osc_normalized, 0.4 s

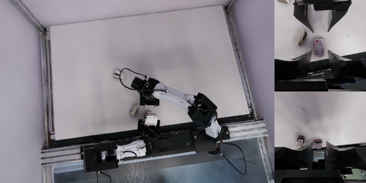R 209 5 43, -4 -4 -100, -15 -99 5, 49. L 120 25 39, 82 -14 -56, -17 -99 0, 58. Camera 61 96 1163, 20 -3 -98, -14 -99 0

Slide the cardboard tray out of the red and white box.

[-0.043, 0.001, -0.036, -0.001, -0.003, -0.019, -0.02, 0.001, 0.001, -0.062, 0.000, 0.000, 0.000, -0.22]
